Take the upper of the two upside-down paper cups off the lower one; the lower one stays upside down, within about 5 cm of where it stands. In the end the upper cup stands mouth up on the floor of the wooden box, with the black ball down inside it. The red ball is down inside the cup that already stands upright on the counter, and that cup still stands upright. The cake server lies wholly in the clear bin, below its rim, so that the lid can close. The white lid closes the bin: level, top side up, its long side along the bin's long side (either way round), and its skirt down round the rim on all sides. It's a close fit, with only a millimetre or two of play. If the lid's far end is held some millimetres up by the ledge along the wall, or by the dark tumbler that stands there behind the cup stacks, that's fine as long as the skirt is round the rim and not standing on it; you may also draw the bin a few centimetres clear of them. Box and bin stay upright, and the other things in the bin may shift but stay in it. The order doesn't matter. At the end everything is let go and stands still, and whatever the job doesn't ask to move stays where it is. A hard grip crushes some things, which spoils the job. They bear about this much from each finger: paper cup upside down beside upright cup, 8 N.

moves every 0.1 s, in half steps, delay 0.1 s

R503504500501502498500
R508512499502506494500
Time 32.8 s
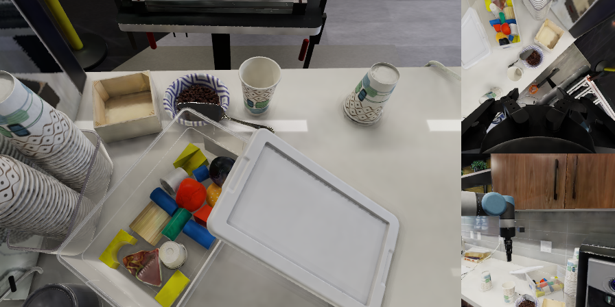C564 R492566373497600499428499570085

R520526498503516487500
R534544497505526478500
R548564499509538471500
R564580499514548462500
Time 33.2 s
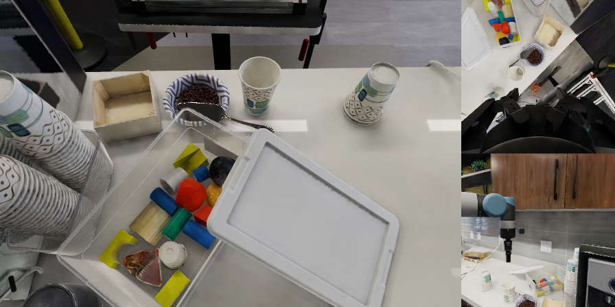C564 R494568372502600499432502573085

R578594501519560453500
R590602503525570445500
R602604503532582441500
R612604504539590436500
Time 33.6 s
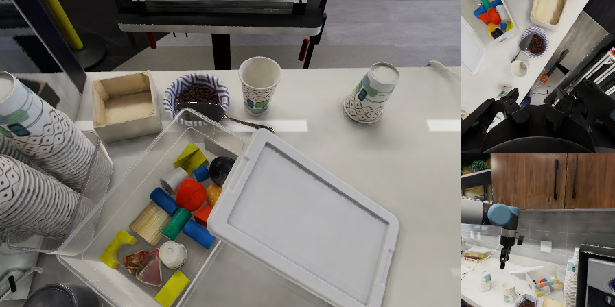C564 R503578372520598503452507587085

R620598505547598432500
R624592503555604429500
R625582501565608427500
R625572499572610425500
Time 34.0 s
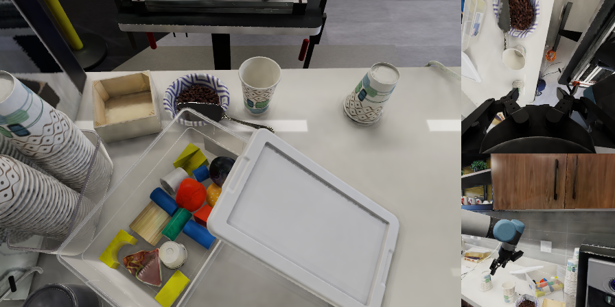C564 R517590372548588506491499600085

R620560495581610424500
R611548490586608424500
R602538485592606423500
R591528480596602421500
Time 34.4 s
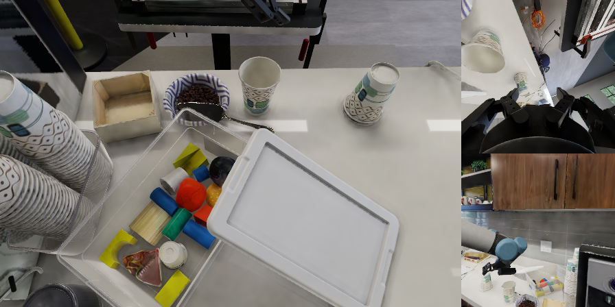C564 R531598371574567501530465589085

R579522475597598423500
R566516472599592424500
R552514470596584424500
R540512468592576429500
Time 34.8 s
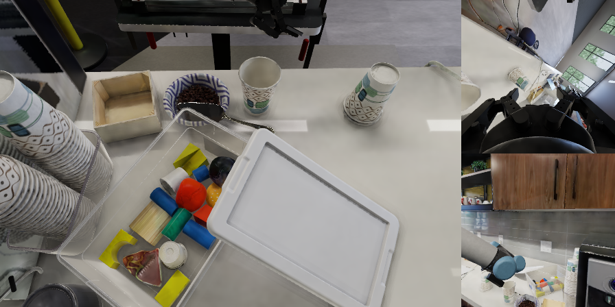C564 R541600368590542488542425551085

R529510469587568432500
R519510472579560436500
R514510475569552443500
R507510480558544450500
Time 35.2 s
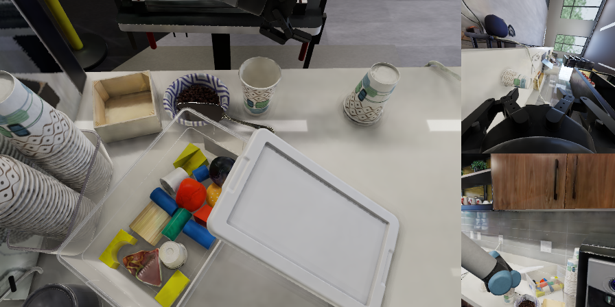C564 R545601364593523472526404509085

R503508484548536459500
R502508488536526470500
R502506494524516481500
R501504498515510489500
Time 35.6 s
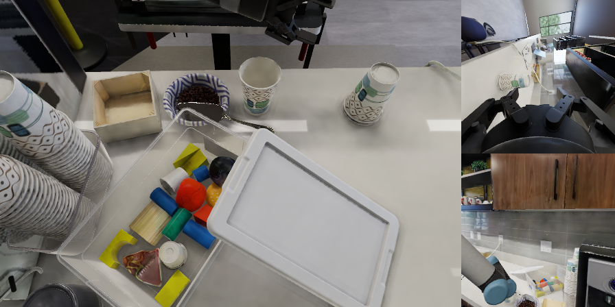C564 R545602361591513461508401486085

R502504501508504494500
hold
hold
hold
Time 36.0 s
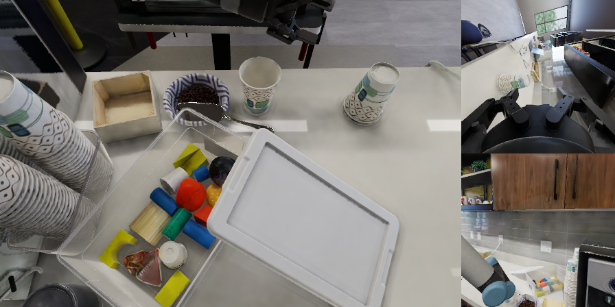C564 R545602361590512459505402481085

hold
R504500498504502495500
R516500490515506486500
R532502478530510471500
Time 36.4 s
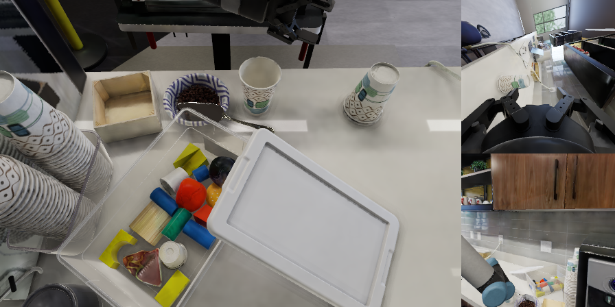C564 R546603361590511459503402480085

R550510466552516452500
R565522455573520436500
R578540448593524425500
R584562448608528416500
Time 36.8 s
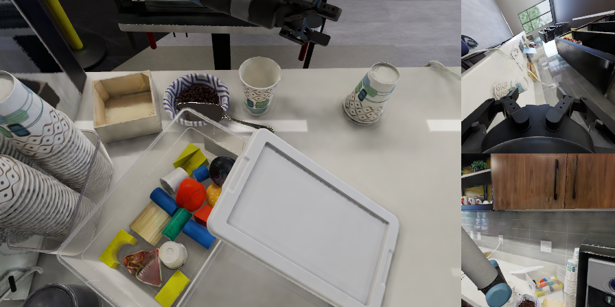C564 R551604358589504455485409462085

R590586453618528414500
R586608463621530417500
R582622478617530424500
R572626490608528435500
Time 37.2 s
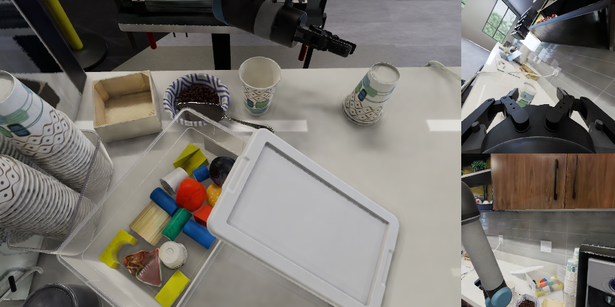C564 R561613352583497444451447430085

R558618500592524447500
R544594504569518462500
R529564503544512477500
R517536501524506487500
